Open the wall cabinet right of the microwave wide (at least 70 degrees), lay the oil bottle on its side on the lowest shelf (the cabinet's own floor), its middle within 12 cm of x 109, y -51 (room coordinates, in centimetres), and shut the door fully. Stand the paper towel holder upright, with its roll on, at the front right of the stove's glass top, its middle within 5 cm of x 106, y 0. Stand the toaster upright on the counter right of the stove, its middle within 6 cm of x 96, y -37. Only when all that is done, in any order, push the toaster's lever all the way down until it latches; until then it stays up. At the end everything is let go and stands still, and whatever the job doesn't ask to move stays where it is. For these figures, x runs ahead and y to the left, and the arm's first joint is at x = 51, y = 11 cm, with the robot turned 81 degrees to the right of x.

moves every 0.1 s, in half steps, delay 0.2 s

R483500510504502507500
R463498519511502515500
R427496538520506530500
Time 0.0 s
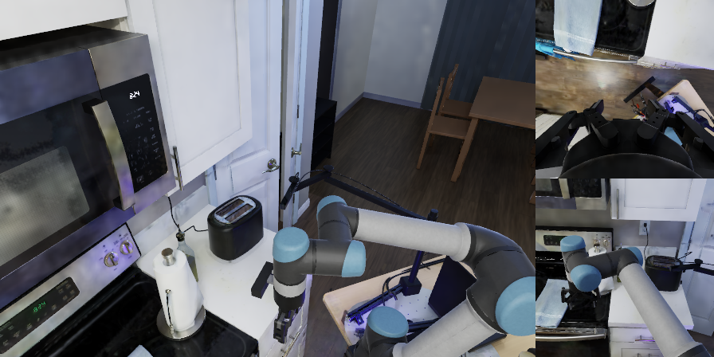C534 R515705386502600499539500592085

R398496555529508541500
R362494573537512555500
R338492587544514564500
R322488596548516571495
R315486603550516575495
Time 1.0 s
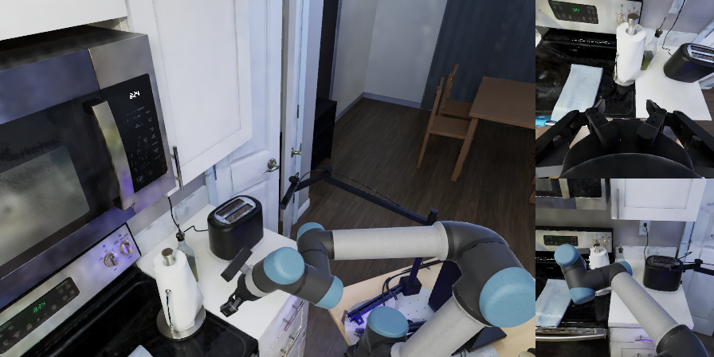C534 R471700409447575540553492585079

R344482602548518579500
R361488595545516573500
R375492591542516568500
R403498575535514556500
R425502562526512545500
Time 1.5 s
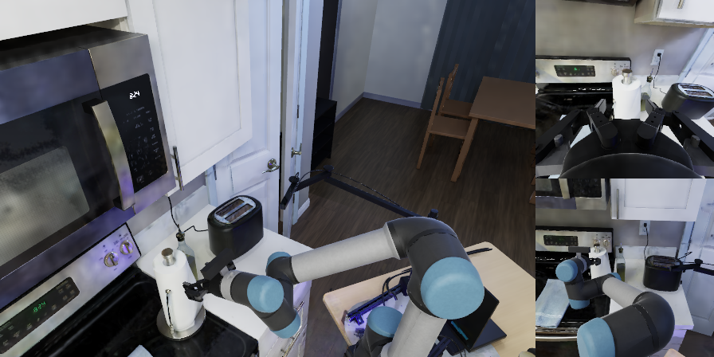C534 R448696422429540558562496579077

R452504542517508529500
R474506527510506517500
R486506515505502509500
R493506508
R496506505
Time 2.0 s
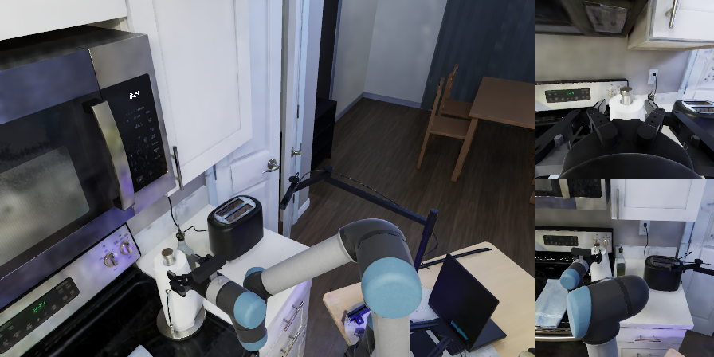C534 R437695431426515566566500575077

R498506504
R499504503
hold
hold
hold
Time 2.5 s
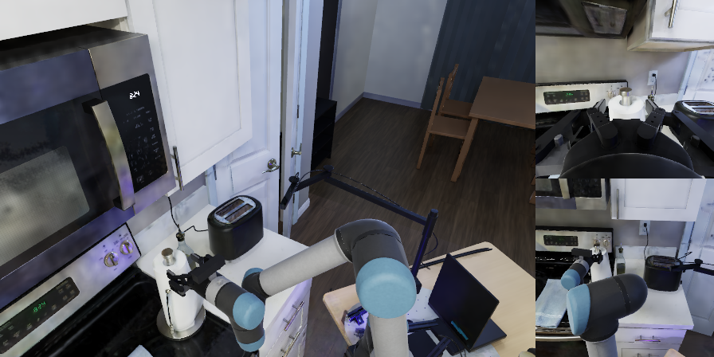C534 R437696432426514566566500575077

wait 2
R489502509500500500492
R479504519500500500492
R460506535500500500481
R445508548500500500481
R437508555501500502483
R434508557501500502486
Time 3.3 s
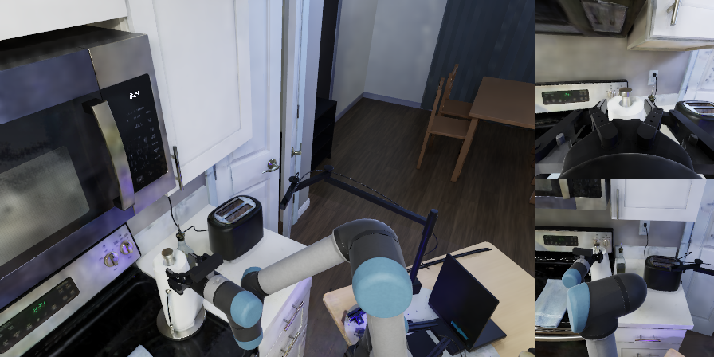C534 R434696434426515566566500575069

R442508552501500502493
R450506545
R465504532
R477502520
R487500510
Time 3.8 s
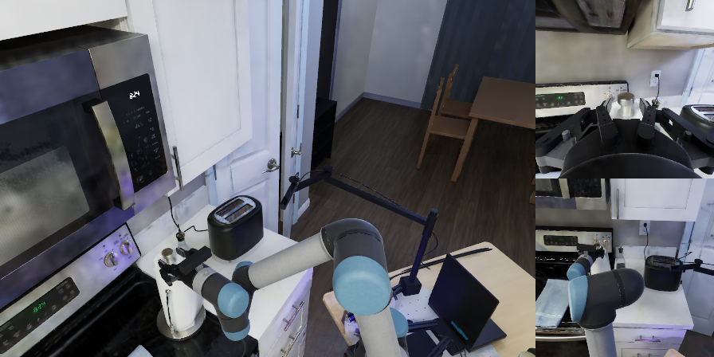C534 R425698442426514566566500575055

R493498504
R497498502500500500460
R498498501500500500460
R500498500500500500460
hold
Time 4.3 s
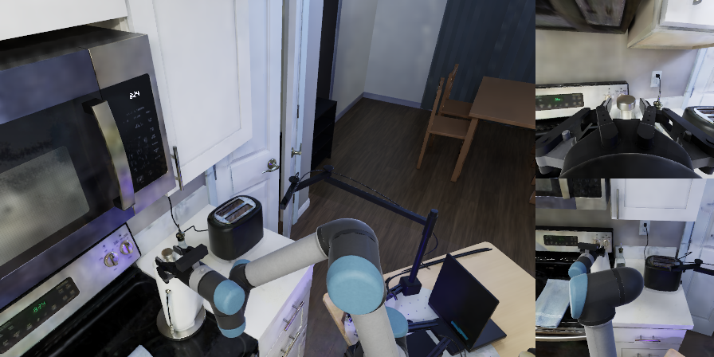C534 R424698444426514566566500575055

R502500499500500500460
R502500499500500500467
R502500499500500500467
R502500499500500500467
R502492499
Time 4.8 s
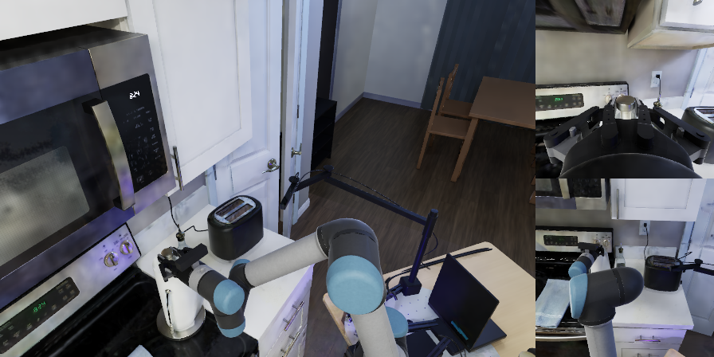C534 R423698444426514566566500575033

R502482499
R502476499
R502468499
R502470499
R502472499
R502478499
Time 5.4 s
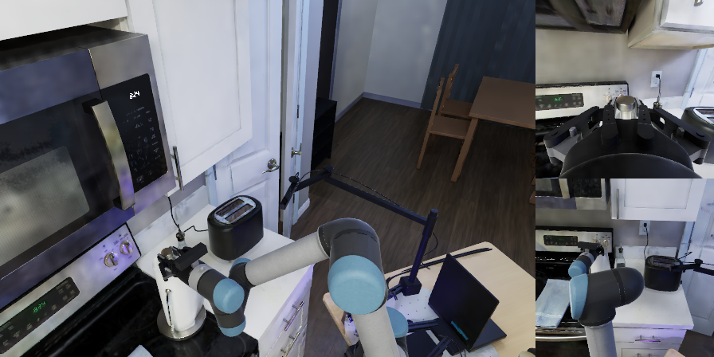C534 R423697444426515566566500575033

R502480499
R502482499
R502482499
R502484499
R502488499
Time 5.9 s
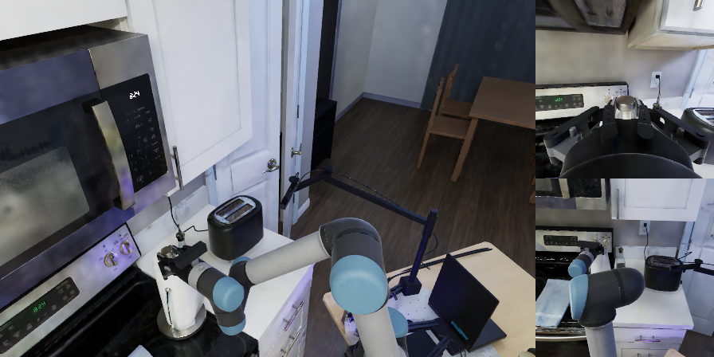C534 R424695444426515566566500575033

R500492500
hold
hold
hold
hold
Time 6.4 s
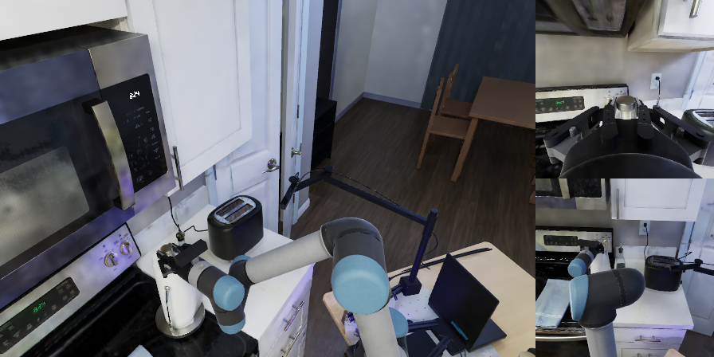C534 R424694443426514566566500575033

hold
R513504486499498498490
R528504472499494498490
R554504446499486498490
R577504421500480500490
R601504395500474500490
R620504377500468500490
R625504372500468500490
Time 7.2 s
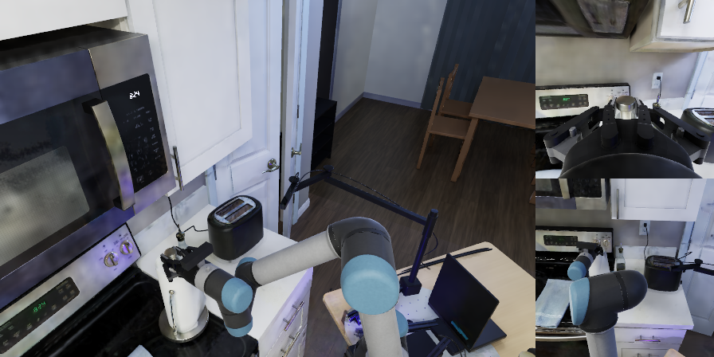C534 R429693438423514562563500578033

R624504375502468499490
R605510395501472497490
R586516413501478497490
R560526440499484498490
R540534461499490498490
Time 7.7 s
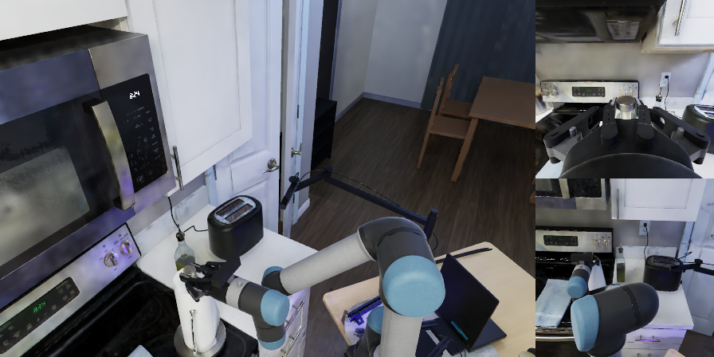C534 R447693419414514549549500587033

R524530477500494500490
R513524486
R507516492500498500522
R502514496499498498522
R501512497501498497522
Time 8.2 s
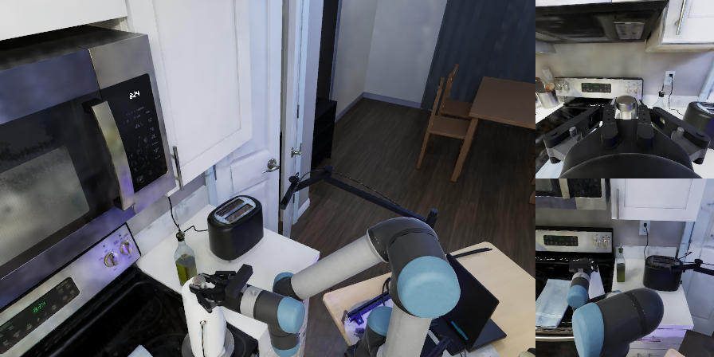C534 R452696414412513545546501589033

R499512498501498497522
R500512500501500497522
R500510500501500497507
R500508500
R500506500
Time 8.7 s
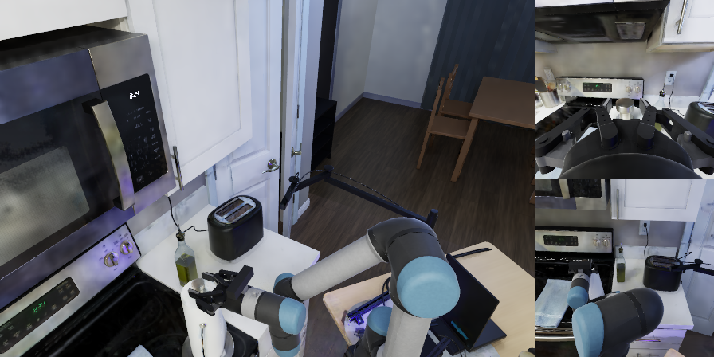C534 R452697414411513544545500589055

R500504500
hold
hold
hold
hold
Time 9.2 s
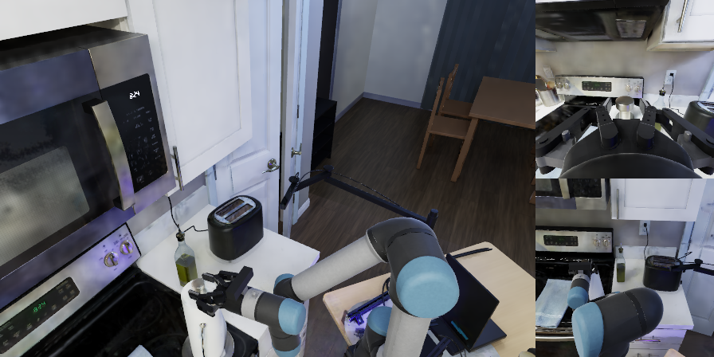C534 R453698414412514545545499589055

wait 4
R498478501
R498458501
R499430510498500497500
R499406519497498490500
R496382549493498481495
R496364576493498472495
R497352606491498464492
R498344628489498460492
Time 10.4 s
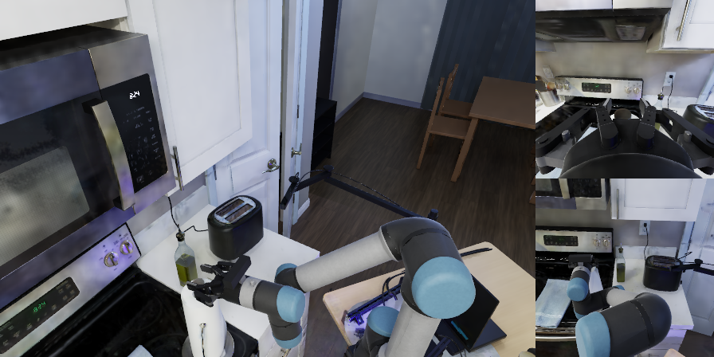C534 R451686417412520544544498590055

R504342643487496457492
R508342650486496455494
R513342654484494456493
R516342655484492456494
R512342652482488457493
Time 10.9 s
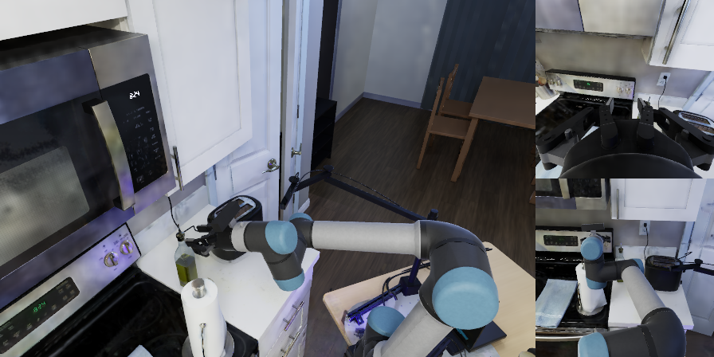C534 R450665438419542541542494590045

R507344648481486460494
R486354631479484464500
R468364616477482469500
R455388586478482474500
R449412564480484477500
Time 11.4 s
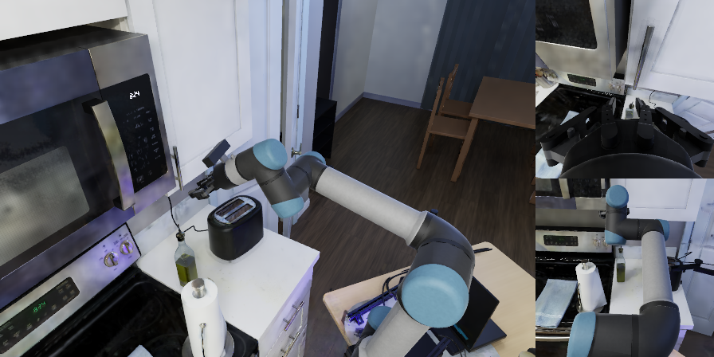C534 R450642460428563530535494594038

R447454545484488484500
R446490531490492490500
R449516523494496494500
R453532518
R465528511
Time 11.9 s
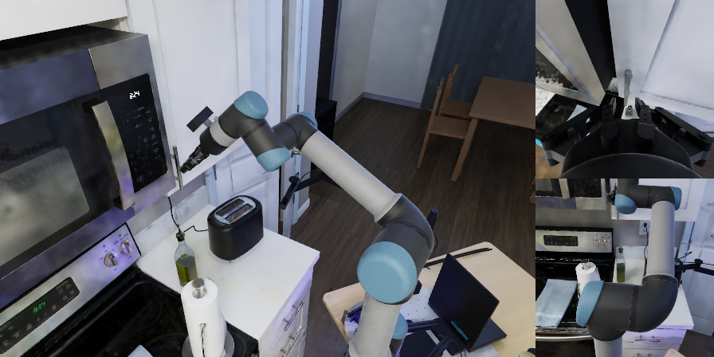C534 R442634468433572520528499596038

R476518507
R487510505
R493506504
R497504502
hold
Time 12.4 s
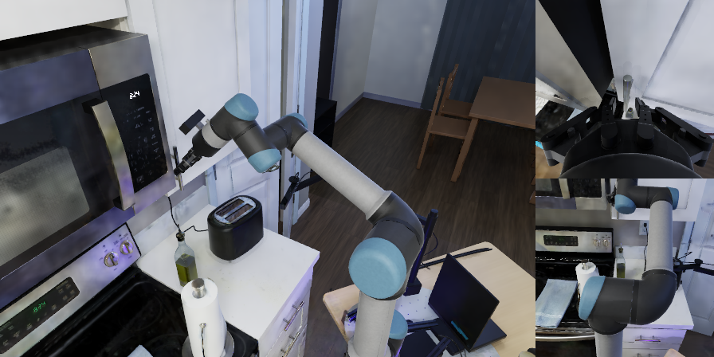C534 R438637469433572519528500596038

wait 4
R497504502500500500495
R492508502500500500495
R490510503500500500492
R489512504500500500492
R490510503500500500487
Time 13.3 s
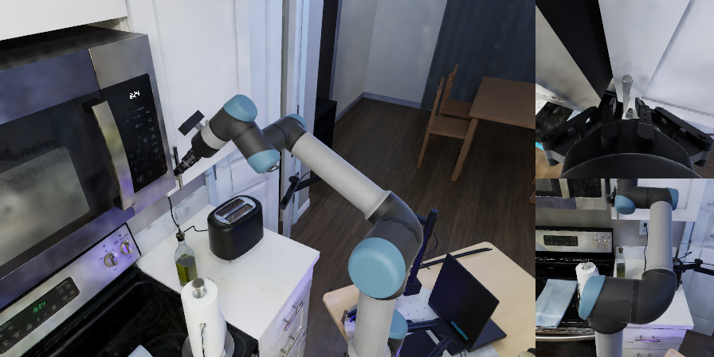C534 R437638470433572519528500596035

R494506501500500500489
R496504500500500500484
R497502499500500500485
R498502501500500500484
R500500500500500500488
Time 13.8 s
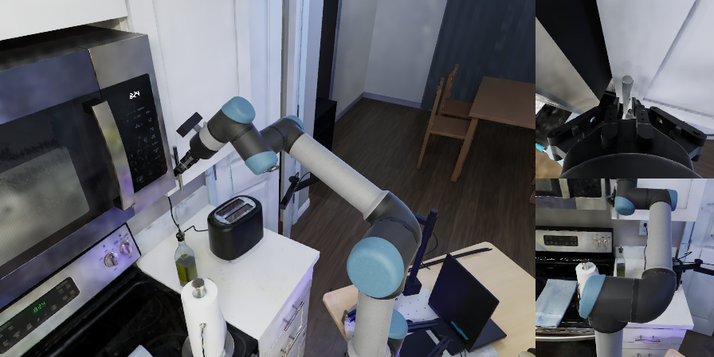C534 R436639470433572519528500596022

R502500499500500500486
R502500499500500500489
R505500497500500500488
R507500496500500500488
R521500488498502501488
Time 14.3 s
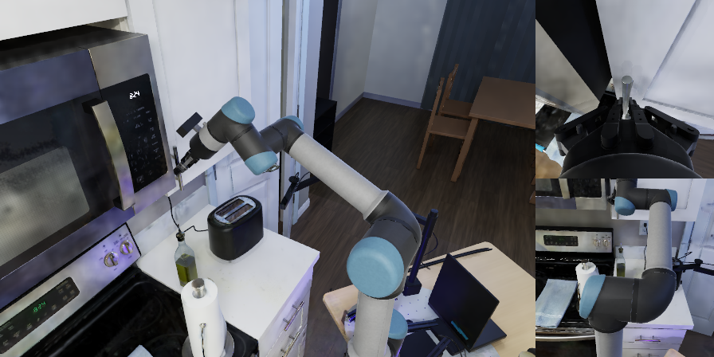C534 R436639470433572520528500596011

R536500482498504501490
R561500469497508499490
R584502461499512498490
R604502456499516498490
R620502451500518500490
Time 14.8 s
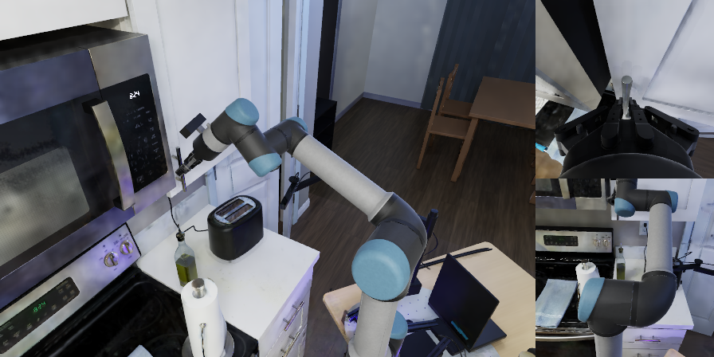C534 R440639468433572521530500595011

R630502452500518500490
R636502456500518500490
R639502461500518500490
R642502466499520498490
R635502473499518498490
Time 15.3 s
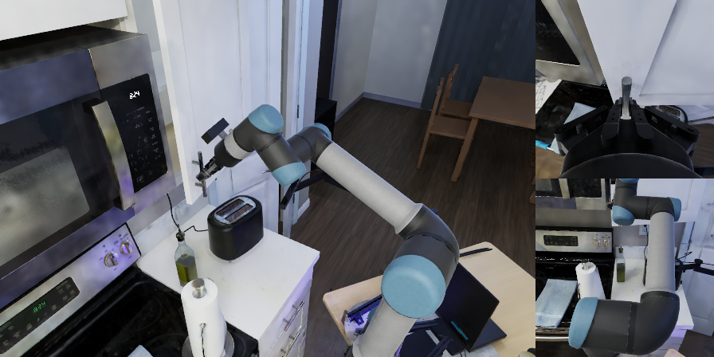C534 R458639461436572527538500592011

R627502480499518498490
R605500485500514500490
R586500492500512500490
R560500495500508500490
R539500496
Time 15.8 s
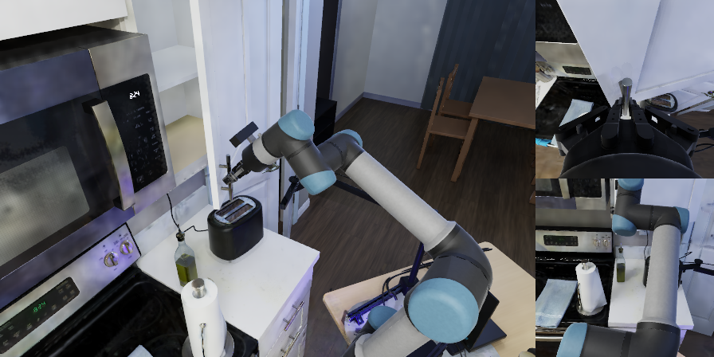C534 R476639458439572533546500589011

R524500498498502501524
R515500498498502501524
R511500498498500501524
R508500498500500500524
R503500498500500500520
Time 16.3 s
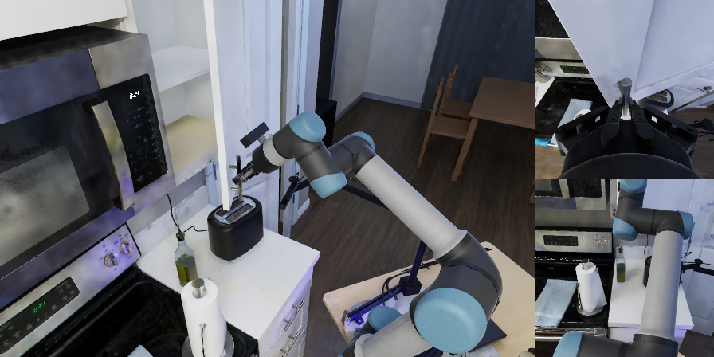C534 R481639458439572534548500588016

R501498497500500500505
hold
hold
hold
hold
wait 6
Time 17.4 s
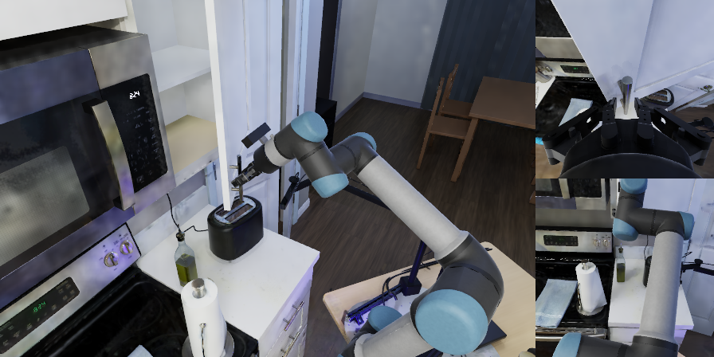C534 R481639458439572533548500587036

R511488496
R523474489
R533468481502504496500
R539464475504506491500
R540472465509514483500
R539482459511522475500
R525498448516528468491
R510510438519532461491
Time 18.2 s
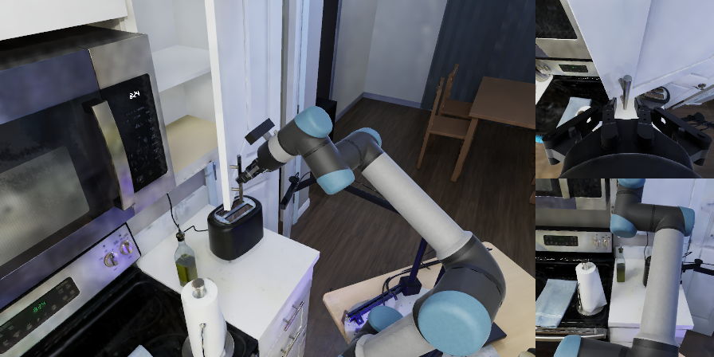C534 R486635455444574537552496586036

R478526427528534456481
R450538418536536451481
R424544424544536452478
R407548431548536451482
R392548457555534454480
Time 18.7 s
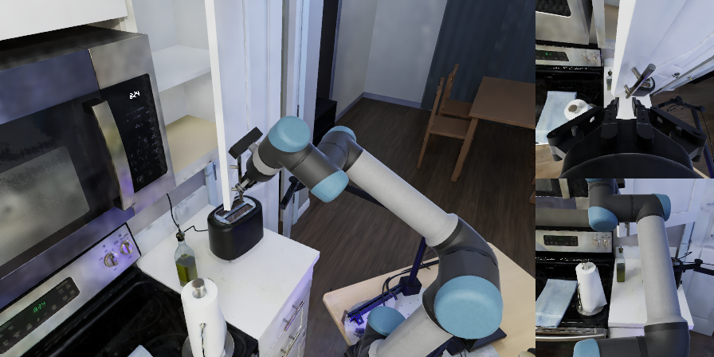C534 R484638445469578554563474573021

R383550478559534454484
R388550507560532456488
R396548528561532458491
R423544547556530461500
R447540561552528463500
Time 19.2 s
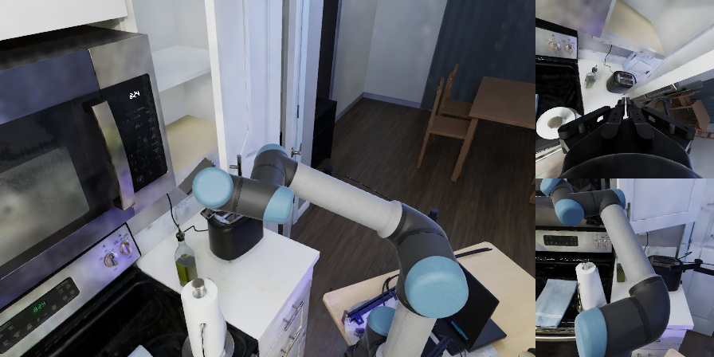C534 R468646441500563578564440549001

R476534567544526465500
R499530570539524468500
R514522556530518476499
R524516542519512482499
R531510526512508489499
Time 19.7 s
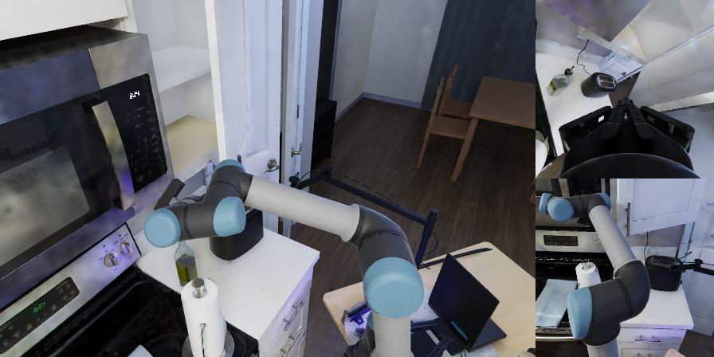C534 R463651450521540589556421523001

R533508513507504492499
R541506506502504492499
R549502504499504491499
R573500502495504487499
R594500503490504483499
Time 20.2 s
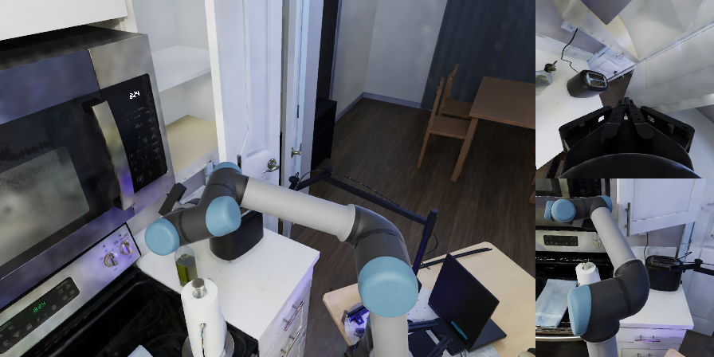C534 R467653453526535590553417517001

R629500506487506478499
R654500510484506472499
R673500520482506469499
R685500527478504466499
R689500538477504465499
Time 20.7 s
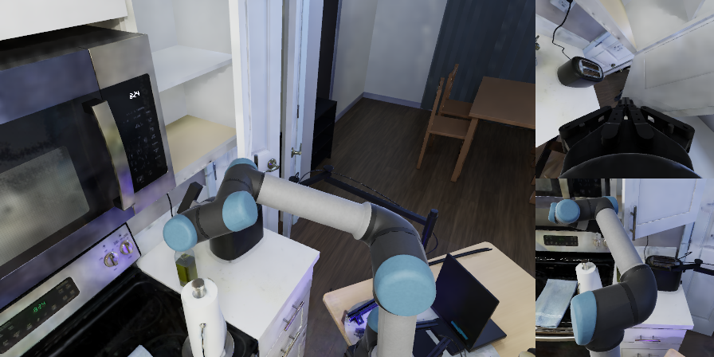C534 R483652454532536587544413520001

R691502546475502466499
R688502557475500466499
R686502565474498467499
R680504576474496467499
R675504583474494467499
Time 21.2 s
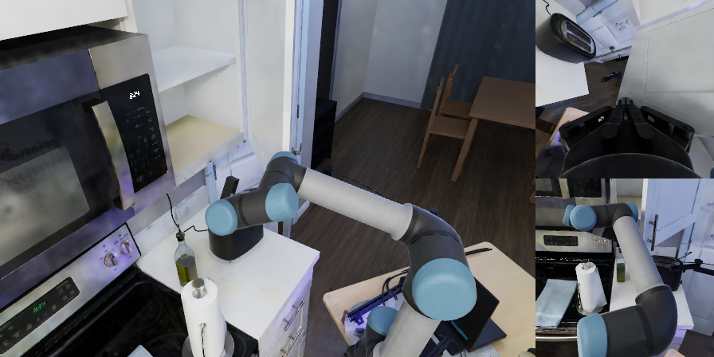C534 R511652461540540583528409531001

R664504587474490467499
R654502591475490468499
R633502585477490472499
R615502579480490477499
R598502573483490480499
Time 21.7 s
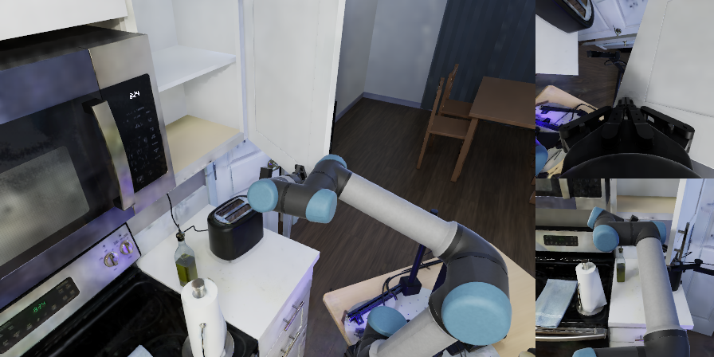C534 R533652473543544579513410543001

R586504568484490481499
R571504558487490485499
R560504551488492486499
R542504536492494491499
R527504523494496494499
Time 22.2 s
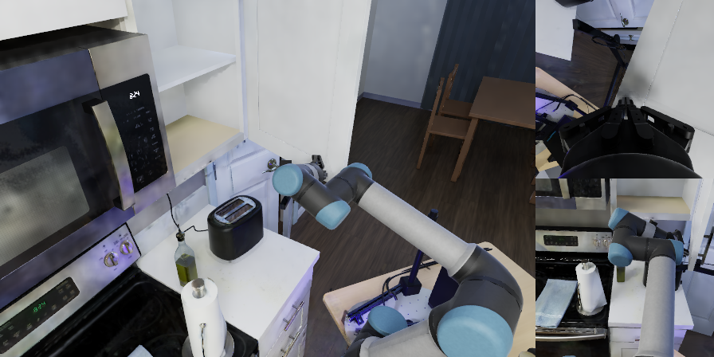C534 R548652485544546577500414551001

R516504512
R509504504
R505504501
R504504500
R502504499
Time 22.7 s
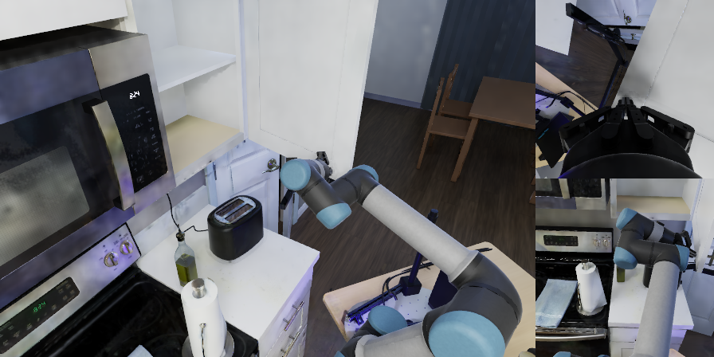C534 R551652488544547577497415553001

R502504499
hold
hold
hold
hold
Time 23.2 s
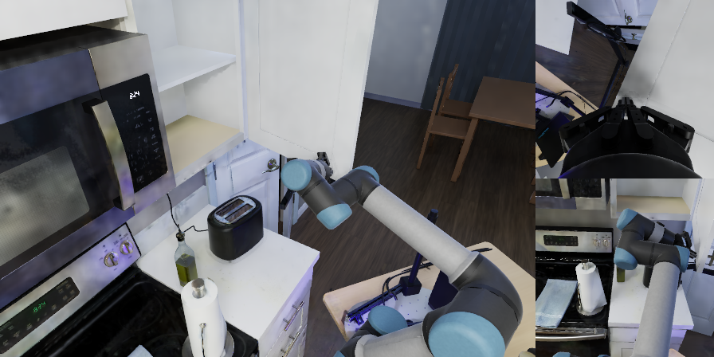C534 R551652488544547577497416554001

hold
R490492487
R482484473
R461488465494492497499
R444496463489486493499
R409518463481478488499
R380538465477470484499
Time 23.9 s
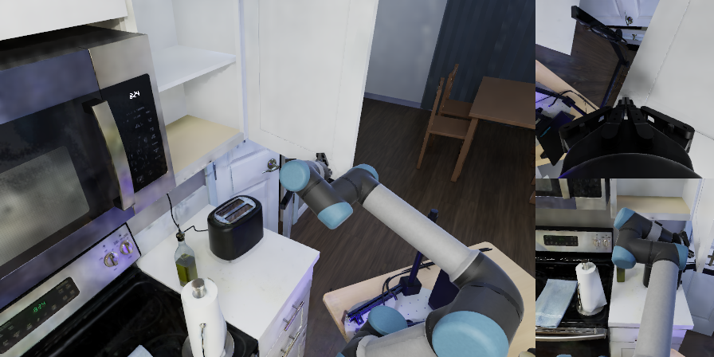C534 R549652485543548576496416555001

R350560465473466481499
R329574465471464478499
R315586464473464477514
R307592462473464477511
R302598462474464476521
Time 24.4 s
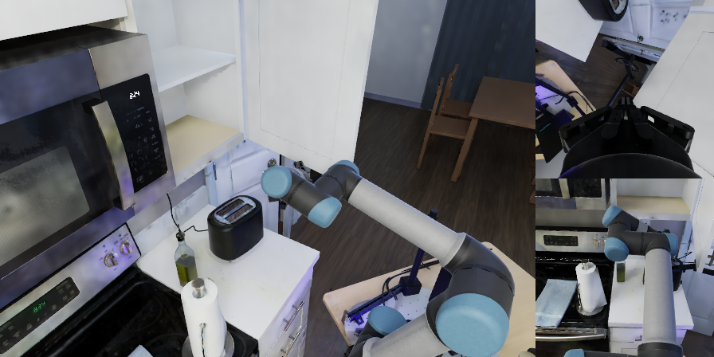C534 R529659480536554576479425563001

R301600460476466475521
R301602460479466475524
R303604459480468474519
R303606459480468474525
R305606458480468474521
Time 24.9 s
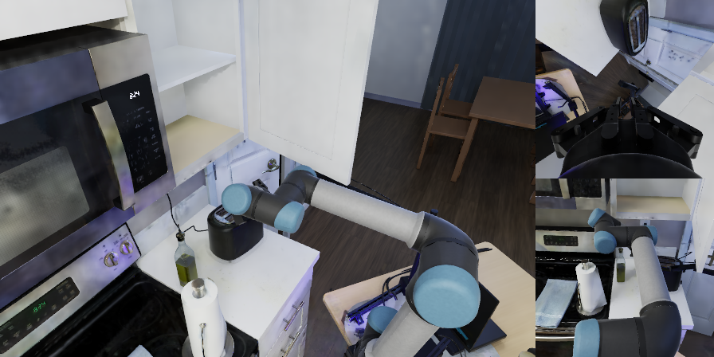C534 R500674475529560575459438566022

R304608457480468474525
R304608457480466474521
R306612457482466473525
R306614457482466473520
R309618458481466472525
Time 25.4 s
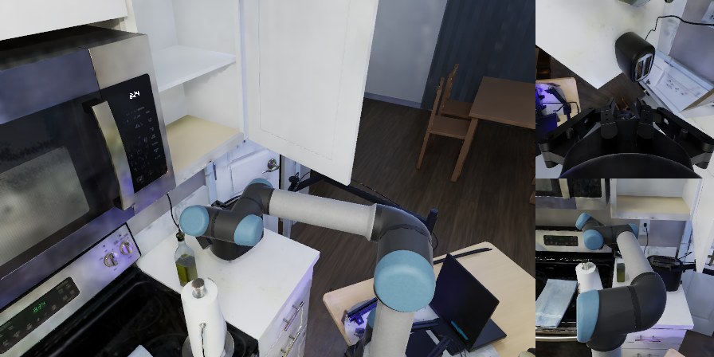C534 R474689469526563573442450564046

R310622460479466473521
R314630467477466469525
R320636473475466468521
R332648493473468465515
R346656513470470464510
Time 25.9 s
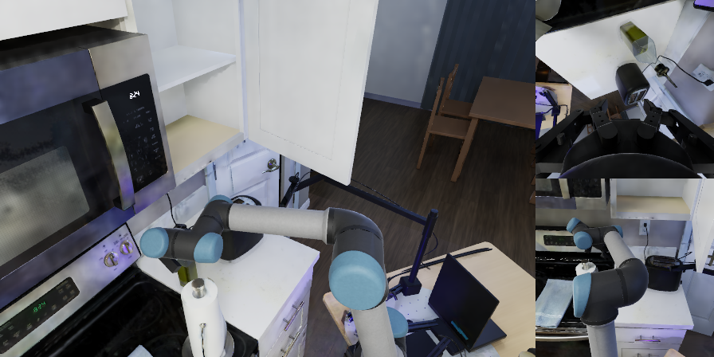C534 R443708463523568570423468556074

R372654535472474463500
R396646549473478465500
R426620552476484470500
R450596550480488474500
R468566537487492482500
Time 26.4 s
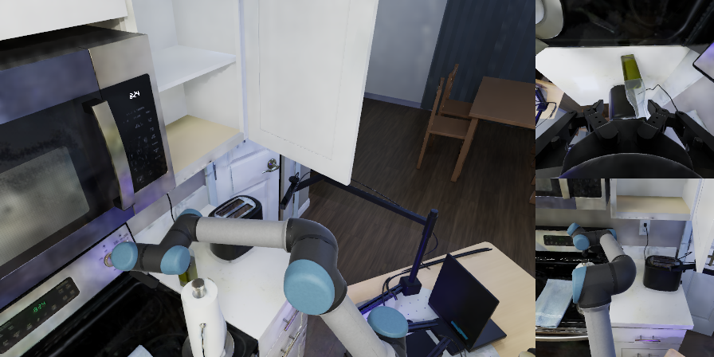C534 R424728466526572564413489548084

R482542524491494489500
R490524515497496495500
R493514508
R496508505
R498506504
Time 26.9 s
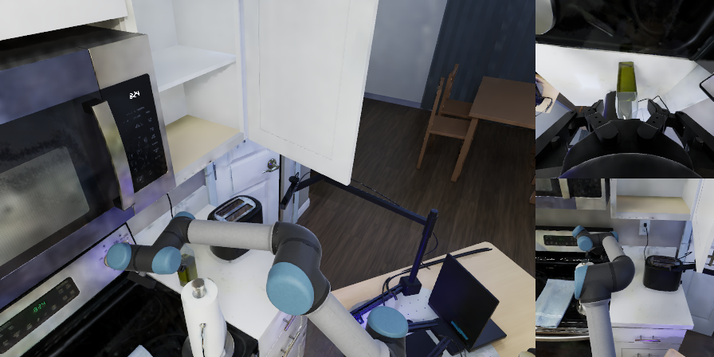C534 R420737471529574560410500544084

R499506503
R499504503
R500504500
hold
hold
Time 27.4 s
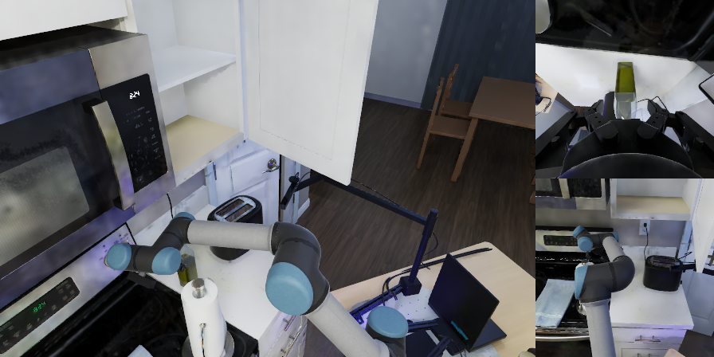C534 R419738471529574561410500544084

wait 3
R506506510
R510512522500498500500
R519522540500496500500
R524528553
R528528560
R529528562498496501500
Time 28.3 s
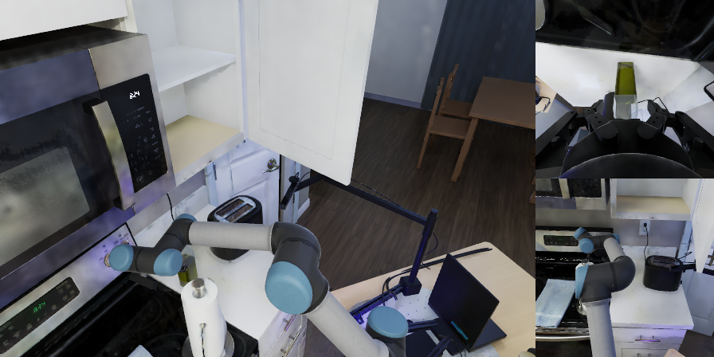C534 R421741474529574561410500543084

R528522556
R524518549
R517508534
R510502522
R505496513
